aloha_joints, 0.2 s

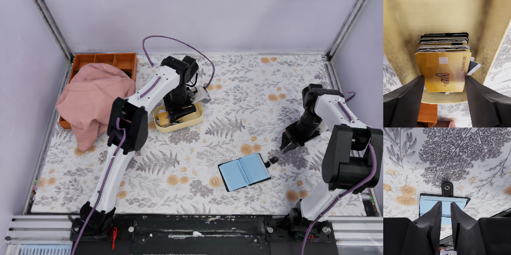R joints -7 98 66 -63 -4 53, 260 -298 66, -6 7 -100, -87 -50 2, 13. L joints -29 143 131 -79 2 43, 410 102 48, 0 -2 -100, -95 -30 1, 53. Camera -173 8 964, 50 2 -87, 1 -100 -2
[-0.499, 2.492, 2.289, -1.372, 0.039, 0.744, 0.63, -0.120, 1.706, 1.160, -1.108, -0.064, 0.925, 0.15]

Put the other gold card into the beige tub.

[-0.500, 2.479, 2.274, -1.360, 0.037, 0.744, 0.78, -0.120, 1.706, 1.160, -1.108, -0.064, 0.925, 0.15]
